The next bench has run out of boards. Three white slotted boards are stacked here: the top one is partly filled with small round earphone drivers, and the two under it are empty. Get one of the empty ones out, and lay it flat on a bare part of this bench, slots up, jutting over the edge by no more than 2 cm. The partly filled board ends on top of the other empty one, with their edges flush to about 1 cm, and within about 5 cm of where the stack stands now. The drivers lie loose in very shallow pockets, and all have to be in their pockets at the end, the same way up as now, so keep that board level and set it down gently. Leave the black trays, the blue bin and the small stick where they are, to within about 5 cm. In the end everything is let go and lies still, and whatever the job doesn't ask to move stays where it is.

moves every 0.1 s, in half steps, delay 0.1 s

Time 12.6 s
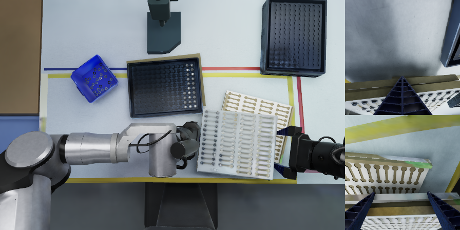C588 R584683224468595504485500401104e607607157 L518683233536593503512492599000e426603227

R412490492502490510500e476524493 L488476459497500486500e452512470
R404490495502490510500e472528497 L478476459499498486500e444510463
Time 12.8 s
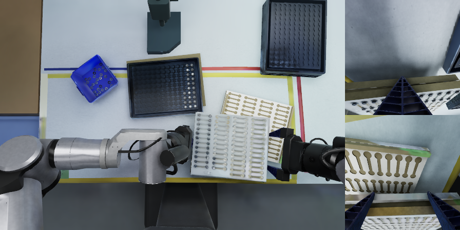C588 R578683222468595504487500401104e605608156 L513683230536593503510493599000e420603224

R408490497502492510500 L482476465499498488500
R408488499502492510500 L484474467497500488500
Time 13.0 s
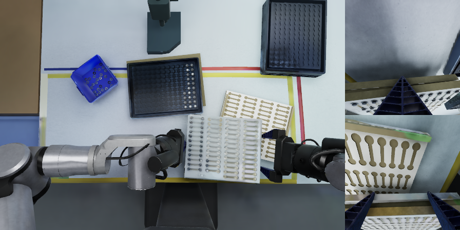C588 R573683221468595503489499401104e603610155 L508684228536593504509492599000e415604221

R400488499502490510500 L476474469499500488500
R406486501504490510500 L483476473499500488500
